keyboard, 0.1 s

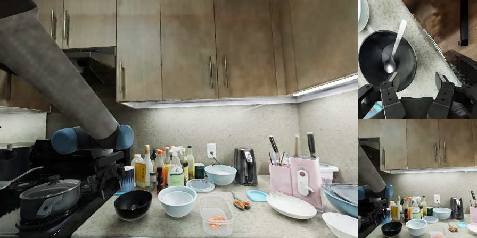R -288 250 561, 16 98 13, -62 20 -76, 60. Camera 398, 0 -7 100, 100 3 0

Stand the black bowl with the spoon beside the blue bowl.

> z10
